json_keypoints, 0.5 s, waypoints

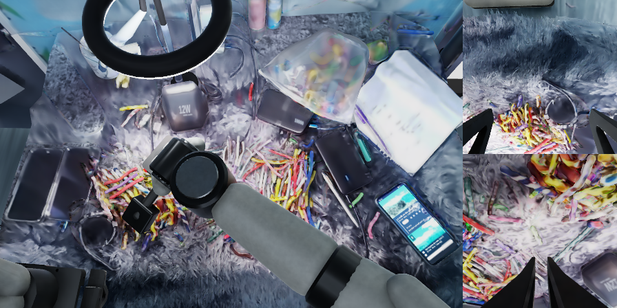R 502 32 97, 14 -2 -99, 59 81 7, 11. L 306 174 154, 3 -2 -100, 2 100 -2, 89. Camera 310 -79 683, 38 6 -92, 5 -100 -5
{"right": {"points": [485.2, 33.8, 216.2, 492.8, 19.4, 96.4, 510.8, 44.1, 98.4]}, "left": {"points": [302.8, 176.3, 273.5, 307.8, 228.6, 152.6, 305.0, 119.3, 154.7]}}

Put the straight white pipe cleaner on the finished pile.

{"right": {"points": [506.9, -136.8, 194.7, 512.2, -153.9, 75.1, 519.5, -125.0, 75.0]}, "left": {"points": [300.8, 175.3, 271.7, 305.9, 227.5, 150.7, 303.1, 118.3, 152.8]}}
